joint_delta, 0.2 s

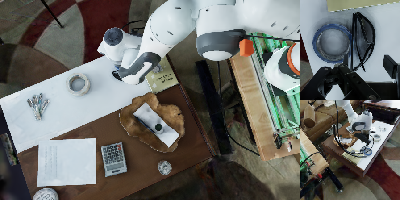R joints -17 72 -4 -86 10 158 -31, 590 -225 99, -1 0 -100, -6 100 0, 62. Camera 548 186 1271, -4 -20 -98, -98 21 0

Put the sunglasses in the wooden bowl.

R480555513556500496487501
